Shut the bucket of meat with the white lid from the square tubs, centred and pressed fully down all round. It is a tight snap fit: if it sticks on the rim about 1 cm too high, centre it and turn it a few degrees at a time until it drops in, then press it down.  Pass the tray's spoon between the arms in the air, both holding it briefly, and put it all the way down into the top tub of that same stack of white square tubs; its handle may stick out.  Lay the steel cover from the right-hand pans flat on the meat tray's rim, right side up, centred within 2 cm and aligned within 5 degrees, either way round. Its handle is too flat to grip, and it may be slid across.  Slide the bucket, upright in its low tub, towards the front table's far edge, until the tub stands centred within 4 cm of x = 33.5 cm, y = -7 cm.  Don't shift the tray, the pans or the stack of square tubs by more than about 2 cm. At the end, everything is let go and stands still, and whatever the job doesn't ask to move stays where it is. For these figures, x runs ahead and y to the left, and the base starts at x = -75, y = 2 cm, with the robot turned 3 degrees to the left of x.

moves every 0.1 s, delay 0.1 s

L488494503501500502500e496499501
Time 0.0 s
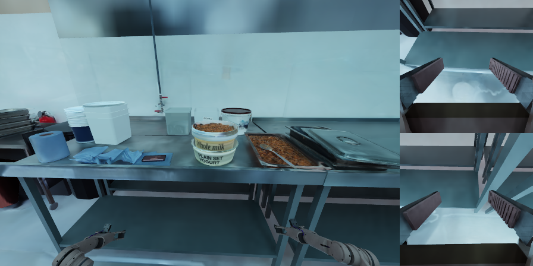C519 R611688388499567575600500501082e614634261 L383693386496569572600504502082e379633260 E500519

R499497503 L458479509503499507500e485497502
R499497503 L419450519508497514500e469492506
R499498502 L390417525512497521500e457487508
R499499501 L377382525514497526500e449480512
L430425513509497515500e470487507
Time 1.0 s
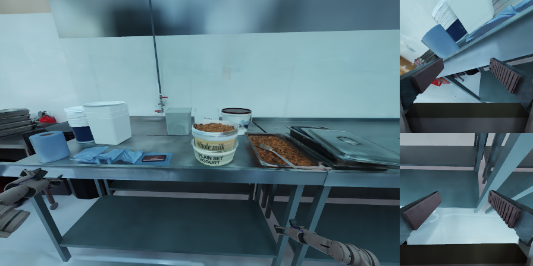C519 R612688388500567575600500501082e614634261 L304593399457516589572565523082e346615270 E500519

L484391486512499518500e477476507
L497409481510500516500e483479504
L505377469512499523500e477470507
L513389468512499520500e481472507
L511441481507500511500e490485502
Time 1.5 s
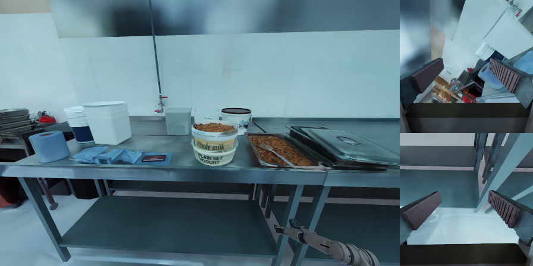C519 R611688388499567575600500501082e614634261 L302525384458475587540581543082e334601274 E500519

L504483494503500503500e497496499
L500503501
L500506502
L500506501
L500506501
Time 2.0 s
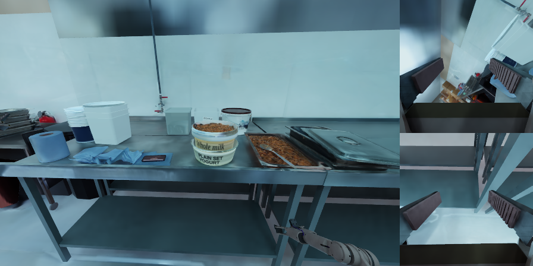C519 R611688388499567575600500501082e614634261 L303518382458470586537581546082e331597275 E500519

L500506502
L500503501
hold
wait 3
R480491505501497502500e497500503
R426466514504489509500e488500512
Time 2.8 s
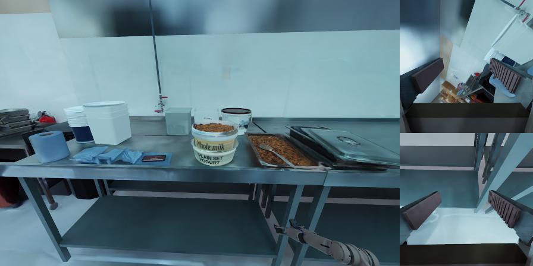C519 R608687389498566575600500503082e613634262 L303519383458471586538581545082e332598274 E500519

R363429516509478516500e477499521
R409449508507485510500e484499514
R390429494508480511500e480497518
R410443492506483509500e484497516
R388411473511476512500e478495520
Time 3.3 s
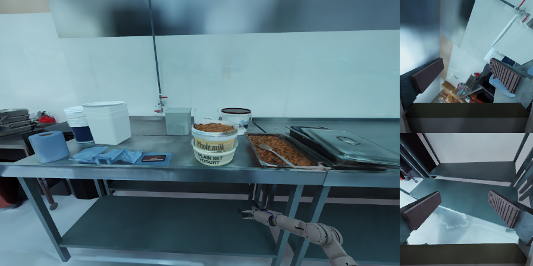C519 R549653392457550575590520538082e603633271 L303520382458471586537581545082e332598274 E500519

R412432473508481509500e483496515
R401409448511475510500e478493520
R423431454508479507500e484494516
R424416432512476508500e480491517
R407393387517465509500e474487522
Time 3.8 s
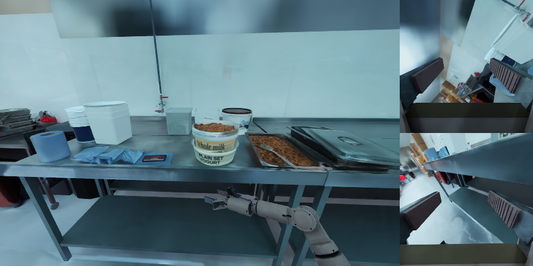C519 R498609364420528553559522578082e594630280 L303519383458471586538581545082e332598274 E500519

R449435429511479506500e484492513
R473459445509485504500e489494508
R476463442509485503500e490494508
R489483473504494501500e495497504
R498498497
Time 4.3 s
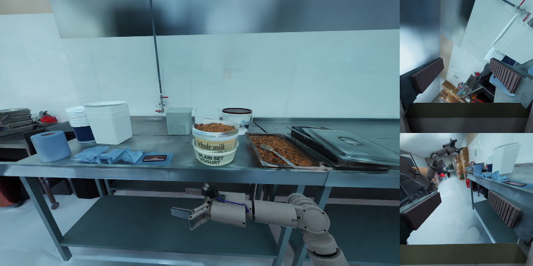C519 R479583332405513529530510595082e586626286 L303519383458471586538581545082e331598274 E500519

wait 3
B503504500
B506508500
B509511500
B511514500
B512515500
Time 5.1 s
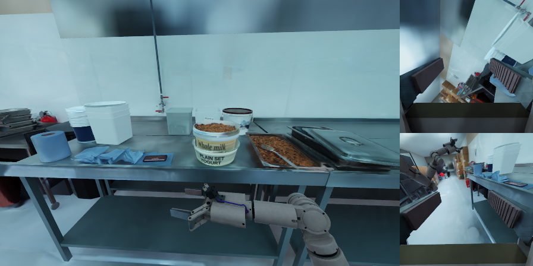C519 R478583332405513529531510595082e585626287 L302519383458471586538581545082e331598275 E500519

B512516500
B512516500
B512516500
B512515500
B513515500
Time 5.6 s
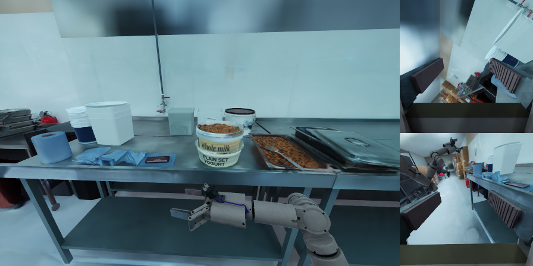C519 R480581329405513529531510595082e587625283 L304518381458471586538581545082e332596272 E500519

B513515500
B512516500
B512516500
B512516500
B512515500
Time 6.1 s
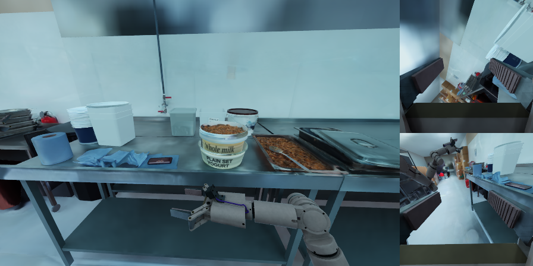C520 R481584329405513529530510595082e589627284 L305521379458471586537581546082e334599271 E500519

B512515500
B512515500
B512515500
B512516500
B513516500
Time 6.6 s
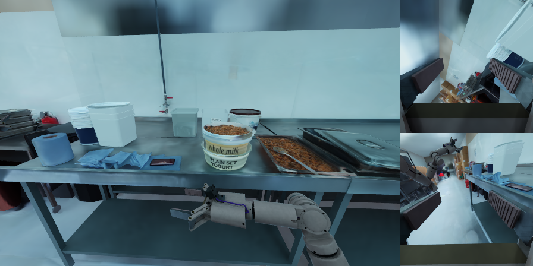C519 R480581331405513529530510595082e588625286 L304518381458471586537581546082e333596273 E500519

B513516500
B513516500
B512515500
B512515500
B512515500
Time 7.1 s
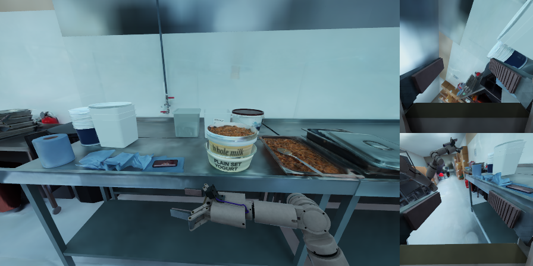C519 R479581332405513528530510595082e586624287 L302517382458471586537581546082e331596274 E500519

B512516500
B512516500
B512516500
B512516500
B512515500
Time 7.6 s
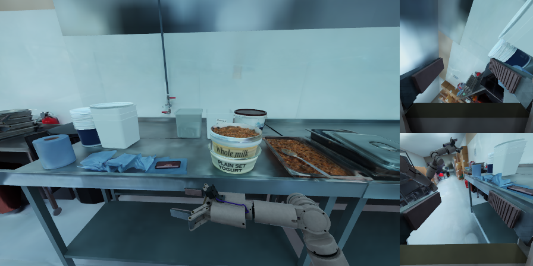C520 R482583329405513528530510595082e589627284 L305520379458471586537581546082e335598270 E500519

B512515500
B512515500
B512515500
B512516500
B513516500
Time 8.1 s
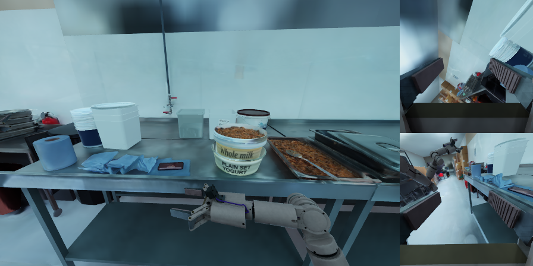C520 R479582330405513529531510595082e586625284 L303518381459471586538581545082e331597273 E500519

B513516500
B513516500
B512515500
B512515500
B512515500
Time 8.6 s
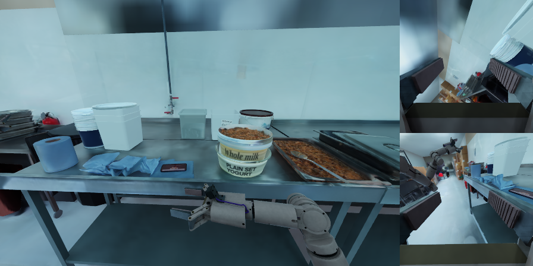C519 R481579330405513529531510595082e588622284 L305515381459471586538581545082e333594273 E500519

B512515500
B512516500
B512516500
B512516500
B512516500
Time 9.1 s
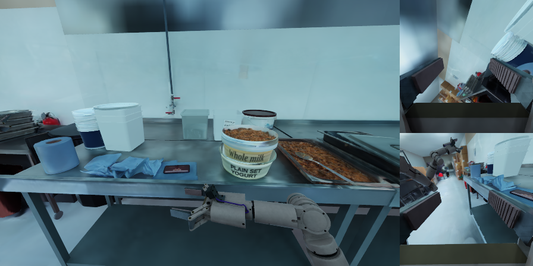C519 R479579329405513530531510595082e586622283 L303515381459471586538581545082e332594272 E500519

B512515500
B512515500
B512515500
B512515500
B513516500
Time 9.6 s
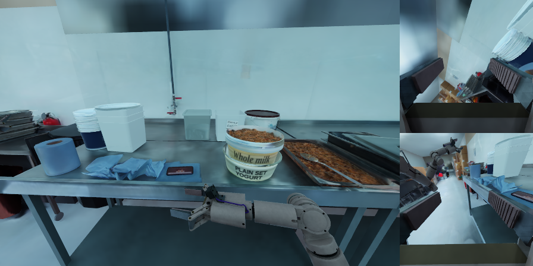C519 R481579330405513529530510595082e588622285 L304515380458471586537581546082e333594272 E500519

B513516500
B513516500
B509512500
B506508500
B503504500
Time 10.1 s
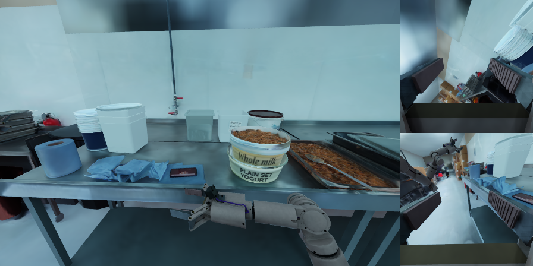C519 R479579329405513530531510595082e586623282 L303516381459471586538581545082e331594272 E500519

hold
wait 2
L499499501499500501500e497496498
L495496503498499503500e492489494
L492491506497498506500e486479491
L491488511495498509500e482469490
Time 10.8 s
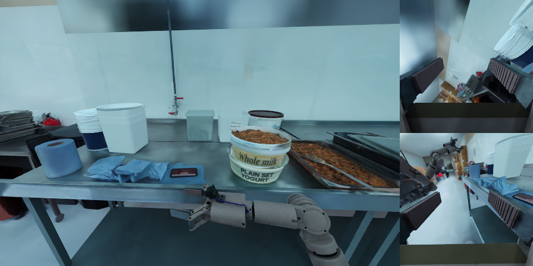C519 R481582329405513529531510595082e588625283 L303517382459472587534583544082e330590270 E500519

L493484517494498511500e480460491
L499480524494499512500e481451494
L510479532493501514500e485445500
L522482542492503515500e490442509
L534488552492505514500e497442519
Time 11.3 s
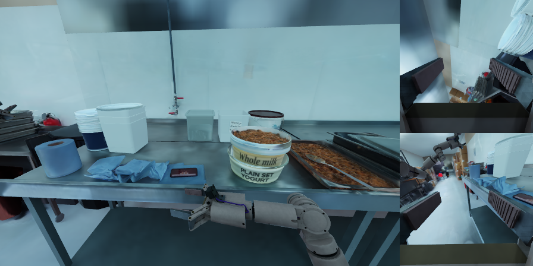C519 R481582329405513529530510595082e588625284 L306506397466473590513593533082e323566270 E500519

L548498559491508513500e505447528
L559511563489510511500e512454535
L566524564489511509500e517464541
L571537561489512507500e521475543
L569544554489511505500e523484541
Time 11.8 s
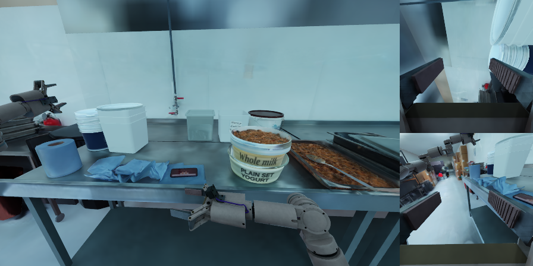C519 R481582329405513529531510595082e588625283 L338514430488485598501599515082e328544286 E500519

L563548545490510502500e523493537
L554546534491509501500e519499530
L541538523493507501500e515501522
L523523513496504500500e509502512
L508509504e503501505
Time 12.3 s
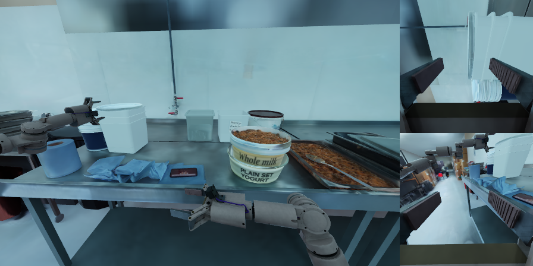C519 R481582329405513529531510595082e588625283 L363534446503499600500600501082e337541301 E500519

L502501500
hold
hold
hold
hold
L498501506500500500460
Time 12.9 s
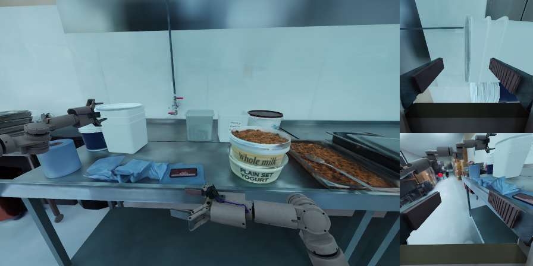C519 R481582329405513529531510595082e588625283 L363534446503500600500600500082e338542302 E500519

L497501512500500500460
L497501510500499500464
L498501510500500500483
L498501512
L497502509
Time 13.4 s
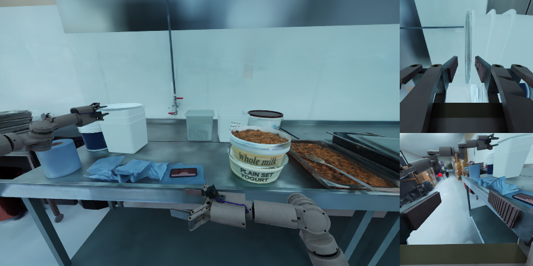C519 R481582329405513529531510595082e588625283 L362534451503499600500600501035e341542305 E500519

L498502509
L497501511
L498501509
L500501508
L501501509
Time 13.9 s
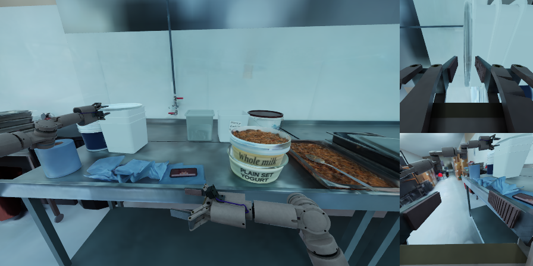C519 R481582329405513529531510595082e588625283 L361534457503499600500600501035e344545309 E500519

L501501506
L501500502500499500466
L500500500500499500466
L500499500500500500480
L500500500500500500486
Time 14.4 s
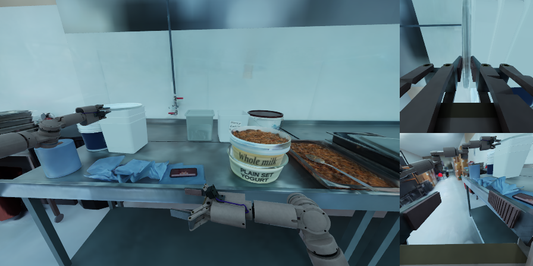C519 R481582329405513529531510595082e588625283 L361535459502500600500600500015e346545311 E500519

L500500500500500500486
L500500500500500500486
L500494500
L500488500
L500485500
L500485500
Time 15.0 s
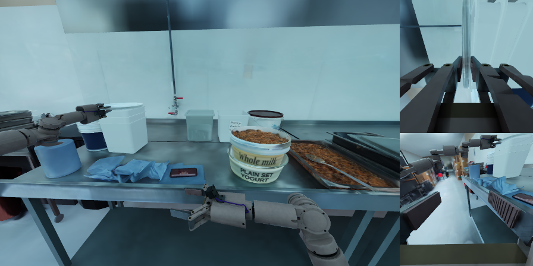C519 R481582329405513529531510595082e588625283 L361533459502500600500600500015e347543311 E500519

L500485500
L500485500
L500491499
L500497499
hold
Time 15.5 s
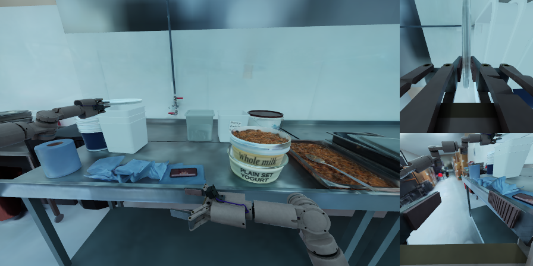C519 R481582329405513529531510595082e588625284 L361527459502500600500600500015e348538311 E500519

hold
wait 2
L506498501500501501490e502501502
L523494503501503502490e506501505
L545490505503506503490e512502510
L569488506503509504490e519502515
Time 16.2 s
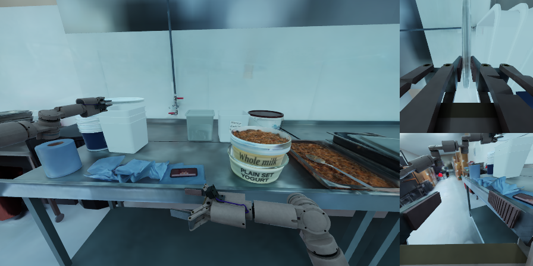C519 R481582329405513529530510595082e588625284 L371523459507497600497600503015e352538314 E500519

L587489504503511506490e525502518
L603489500504514506490e530505520
L615493495504516505490e535508521
L623498487503516504490e540511521
L626503479502517503490e543515520
